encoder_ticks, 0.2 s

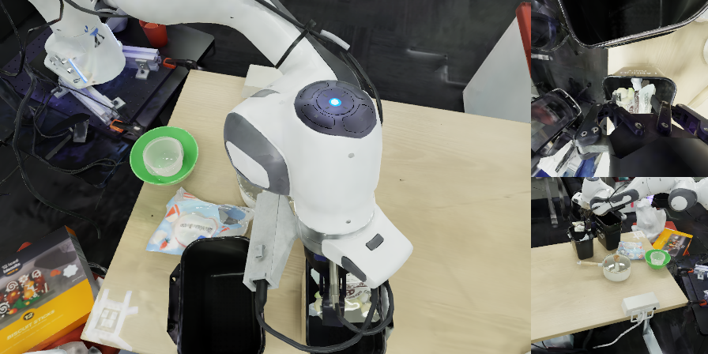R joints -18 52 -6 -63 -2 132 -40, 781 -329 206, 24 -22 -95, -30 91 -29, 77. Camera 728 -449 765, -20 41 -89, 90 43 0
1848,2638,1979,1332,2020,3546,1591,77

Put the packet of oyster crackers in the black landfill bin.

1840,2686,1986,1406,2023,3534,1574,76
